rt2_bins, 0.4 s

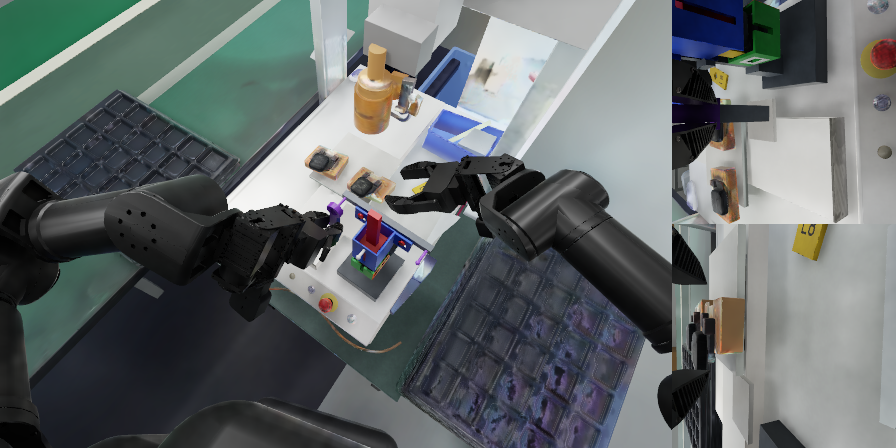R 566 -26 93, 21 74 -63, -96 27 0, 68. L 417 73 152, 61 -26 -75, 39 92 0, 16. Camera 160 -9 711, 42 12 -90, 26 -96 0

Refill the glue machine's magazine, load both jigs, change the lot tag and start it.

0 128 128 128 128 128 128 68 133 126 128 128 128 128 255
